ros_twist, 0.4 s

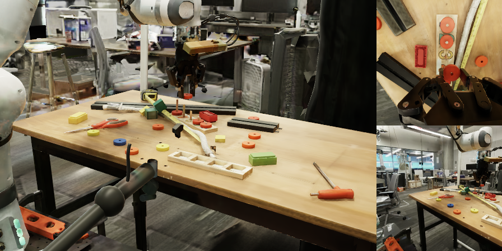R 698 -10 99, 2 -1 -100, -94 34 -2, 35. Camera -446 -809 437, 78 54 -30, 57 -82 0

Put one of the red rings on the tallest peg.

twist: {linear: {x: 0.035, y: 0.071, z: 0.000}, angular: {x: 0.01, y: 0.00, z: 0.01}}
gripper: {position: 0.012}
